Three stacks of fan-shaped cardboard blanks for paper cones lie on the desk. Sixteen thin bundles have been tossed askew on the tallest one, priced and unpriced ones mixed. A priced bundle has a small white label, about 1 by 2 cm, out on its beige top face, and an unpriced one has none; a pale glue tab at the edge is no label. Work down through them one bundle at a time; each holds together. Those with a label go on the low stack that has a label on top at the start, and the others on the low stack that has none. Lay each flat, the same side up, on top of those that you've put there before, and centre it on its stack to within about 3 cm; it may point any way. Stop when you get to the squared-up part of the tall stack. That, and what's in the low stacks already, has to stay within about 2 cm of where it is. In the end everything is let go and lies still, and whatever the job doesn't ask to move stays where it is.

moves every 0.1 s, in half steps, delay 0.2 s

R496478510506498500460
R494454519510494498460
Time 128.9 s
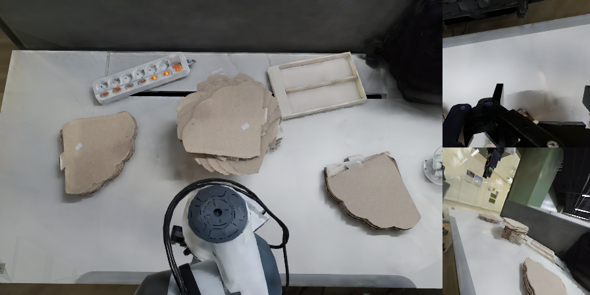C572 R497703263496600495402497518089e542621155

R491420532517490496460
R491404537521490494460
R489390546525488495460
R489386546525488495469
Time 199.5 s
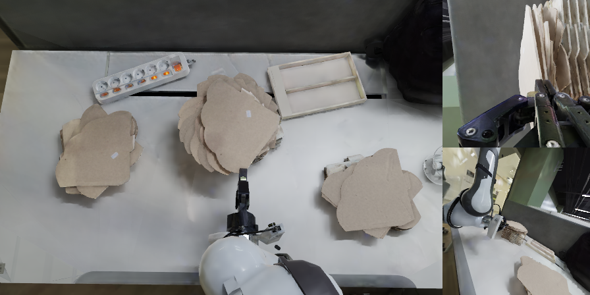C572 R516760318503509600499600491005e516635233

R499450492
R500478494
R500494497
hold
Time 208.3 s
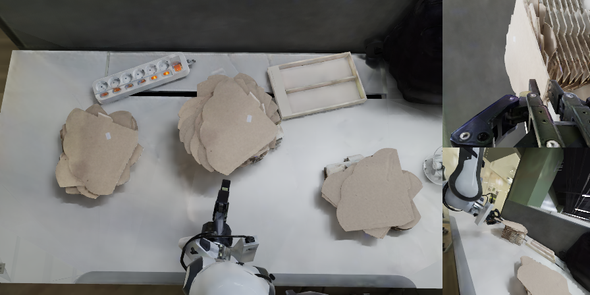C572 R505758309516525595496597475019e519628224

R500528518524500497500
R507508535514500499500
R506502539
R506494539
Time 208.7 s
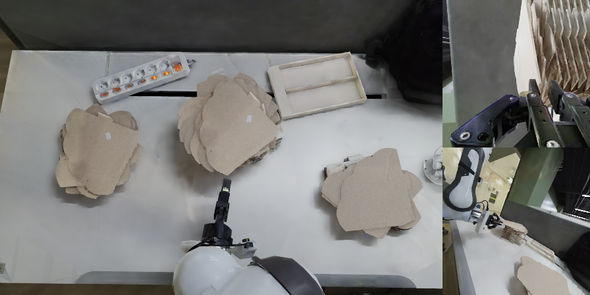C572 R506764311517510598498600491019e511638234

R506494532
R502500515
R498500506
R497498500498500499481
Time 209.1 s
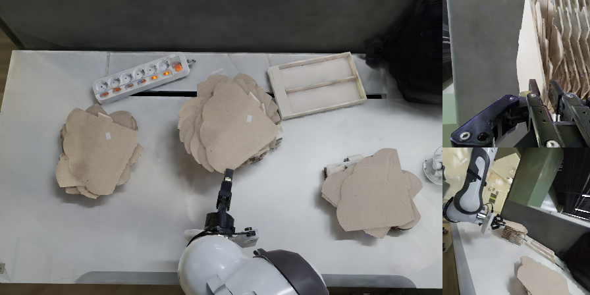C572 R507763318517509598498600491019e512639236

R497496500500500497481
R499490502500502500485
R500488500500502500495
R500470497500502500495
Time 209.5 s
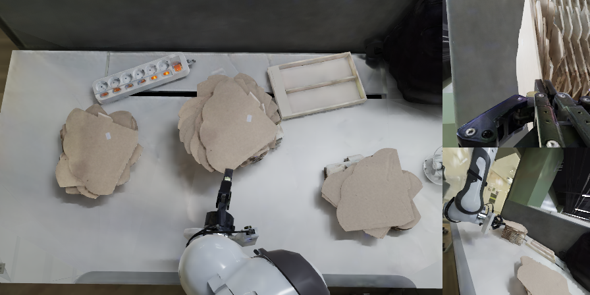C572 R507763319517509598499600491005e512639236

R501452493500500500495
R501444490
R501448490
R500474494
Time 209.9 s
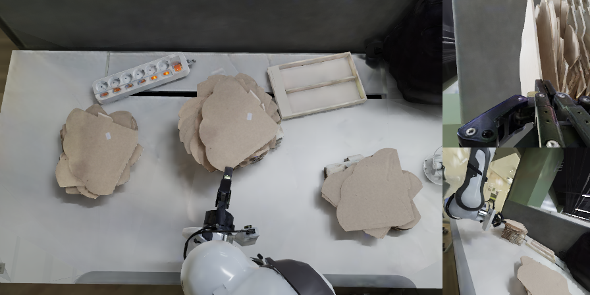C572 R507757318517509598498600491005e514635232

R500492497
hold
hold
hold
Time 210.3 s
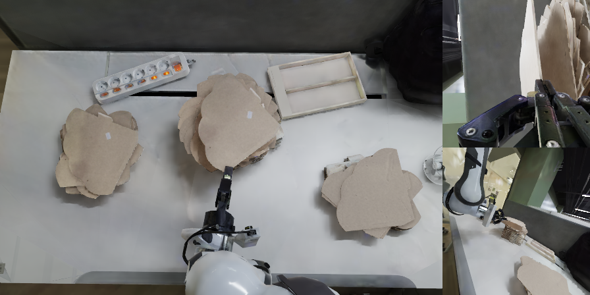C572 R507752317516509598498600491005e517630227

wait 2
R473498498501498498496
R444498494501494498496
R404500488500488500496
R386502485500486500496
R373504485498486499496
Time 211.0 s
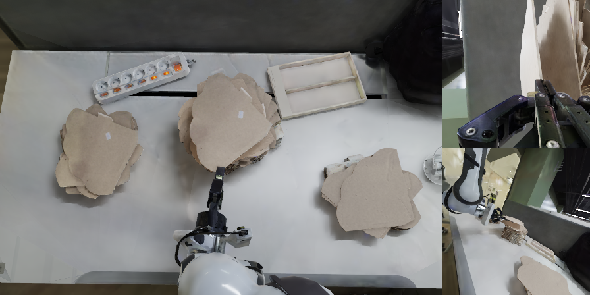C572 R499752316513508599499600492005e515631227

R369510486498486499496
R369512486499486502496
R370514488500486500496
R369518486498486499496
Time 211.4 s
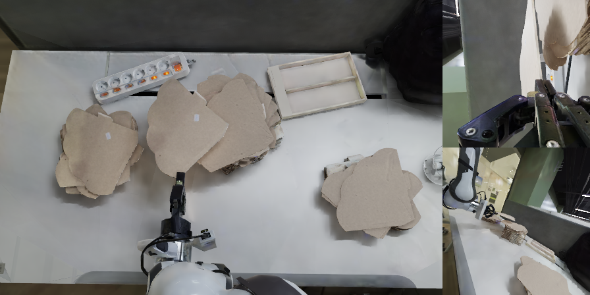C572 R472752313502509600500600491005e508634226

R367520485497484500496
R369522486496484499496
R370524488496484499496
R379540490493486499496
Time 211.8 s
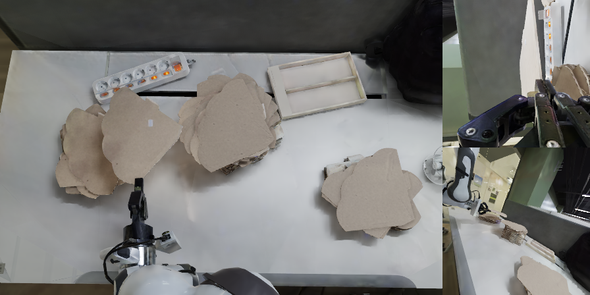C572 R445756309491510599501599490005e500641228

R386554491493486499496
R430564498494492498496
R467564501
R496544502
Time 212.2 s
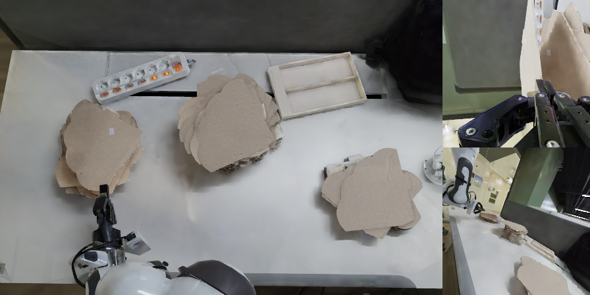C572 R421765306482515597503599485005e493650230

R494522500
R494504500
hold
hold
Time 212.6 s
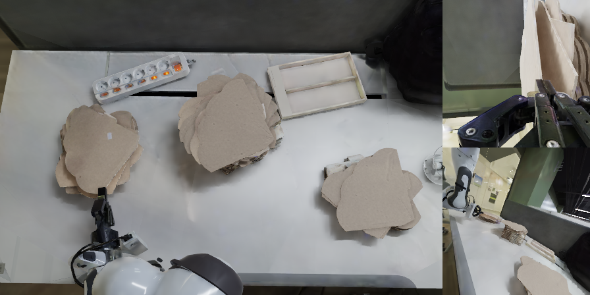C572 R419772306482516597503599485005e489657233

hold
hold
hold
hold
hold
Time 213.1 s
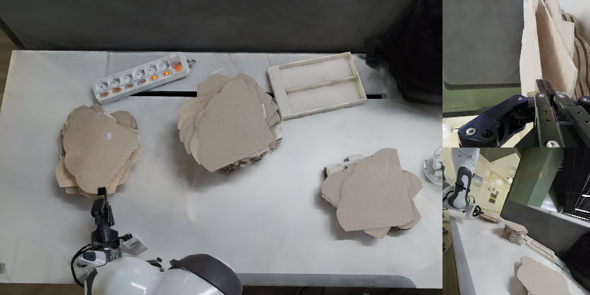C572 R419773307481516597503599485005e489657233

R502506501490498499514
R502510501481498497506
R502512504471500493508
R503512503467502492500
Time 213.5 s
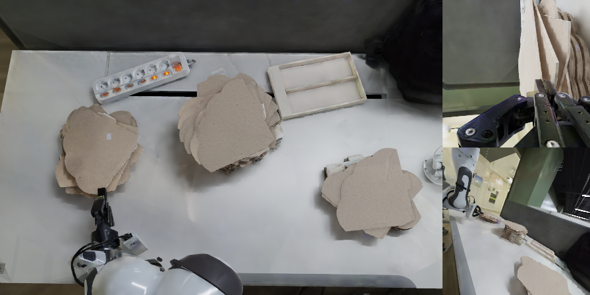C572 R419774306481520596504598481011e489656233

R501512496473502495500
R504508495483500496500
R508502470494500498500
R511496451
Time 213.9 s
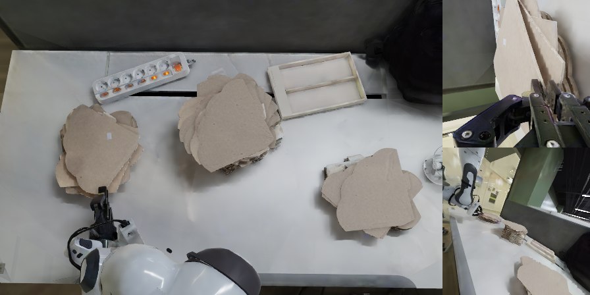C572 R419777307482539590507592462014e495652235

R527464457498506499500
R538438480496508499500
R563406507493512499500
R580398512490514499500
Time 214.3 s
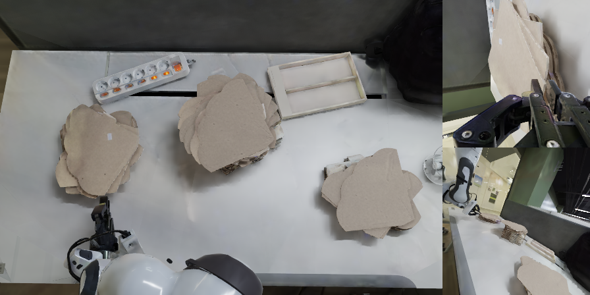C572 R421774300484541590507591460014e497647231

R590394512489518498500
R587394512489518498500
R592398514489518498500
R594402513489518498500
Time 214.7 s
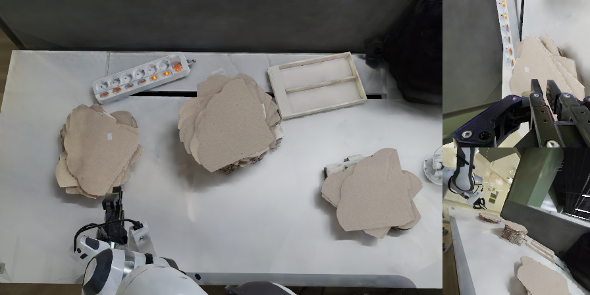C572 R437753303493547588502588453014e511630222

R597402513489520498505
R597404513487520499505
R600408507486520498500
R603410507486520498500
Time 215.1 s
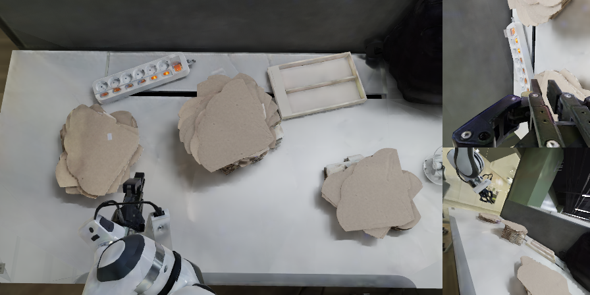C572 R455732307505553585496585447018e526619206

R604410503486520501500
R605414501487520502500
R602424499487520502500
R595432495486518501500
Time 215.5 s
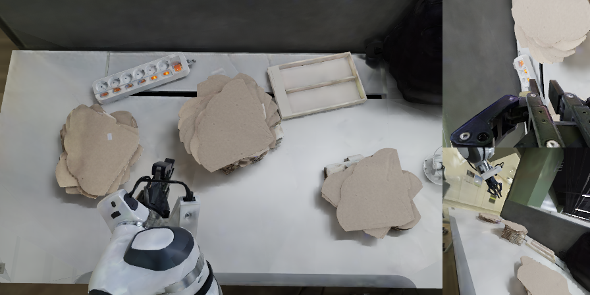C572 R476712309517560578486580441019e538615189

R572452494489514501500
R553466494492510501500
R522492493
R507500495
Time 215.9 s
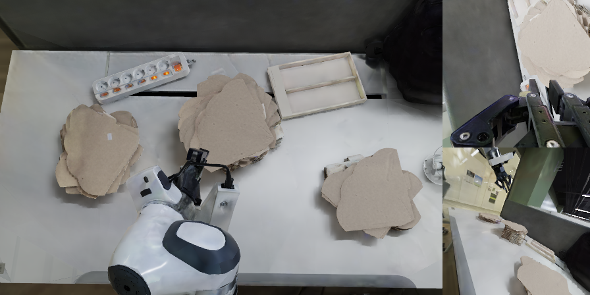C572 R493699310524566571478575438019e546615178

R500502497
R503502497
R503502497
hold
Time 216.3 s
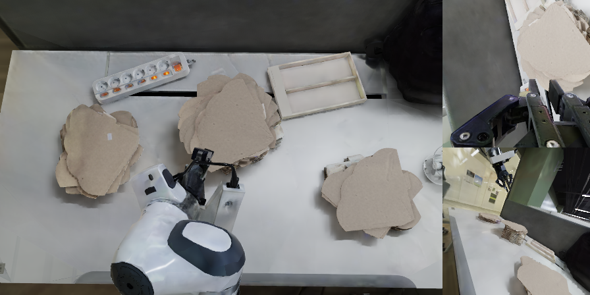C572 R495698309525567570477574437019e547615176

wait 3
R498528499
R497554497503500500500
R493598499507502498500
R492618503510502498500
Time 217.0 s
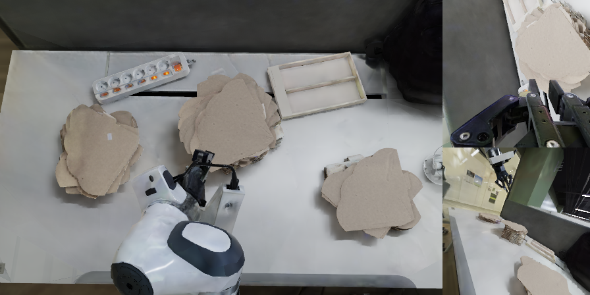C572 R495701308526567569477574437019e546615178

R489634504513502498500
R490632505517500496500
R493630508524500491500
R492632509529502491500
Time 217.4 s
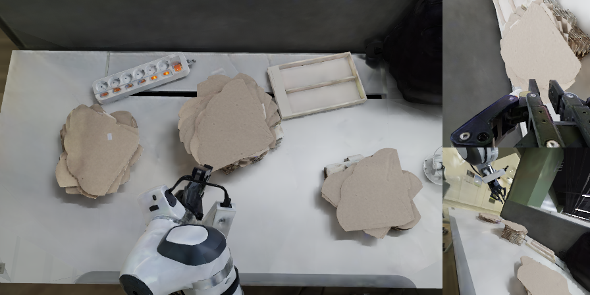C572 R494726308529562573478578442019e537615192

R491620516537502488500
R493610518543500484500
R494570516537500488500
R497540513528498492500
